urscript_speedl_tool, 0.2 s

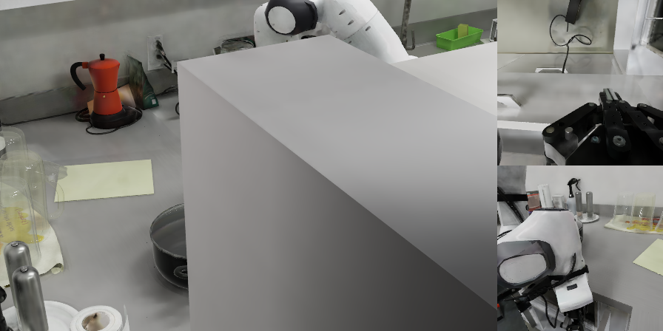R 35 1077 1766, 1 98 18, -89 9 -44, 0. Camera 1025, 0 48 88, 100 0 0

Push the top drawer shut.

speedl(in_tool([-0.103, 0.007, 0.034, -0.01, -0.23, 0.01]), a=5)
rq_move(254)
